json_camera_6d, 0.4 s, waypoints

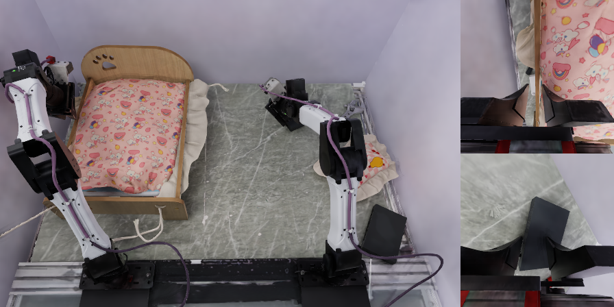R 205 -158 1199, -19 -21 96, 69 -73 -2, 53. L -506 -122 996, -1 7 100, 100 1 1, 31. Camera 969, 3 -52 -86
{"right": {"position": [0.205, -0.158, 1.199], "rotation": [-0.701, -0.654, -0.285, 0.686, -0.727, -0.019], "gripper": 0.053}, "left": {"position": [-0.506, -0.122, 0.996], "rotation": [0.010, -0.998, 0.068, 1.000, 0.011, 0.013], "gripper": 0.031}}

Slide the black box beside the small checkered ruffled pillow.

{"right": {"position": [0.256, -0.201, 1.194], "rotation": [-0.499, -0.738, -0.454, 0.727, -0.641, 0.244], "gripper": 0.000}, "left": {"position": [-0.506, -0.122, 0.996], "rotation": [0.010, -0.998, 0.067, 1.000, 0.011, 0.011], "gripper": 0.031}}
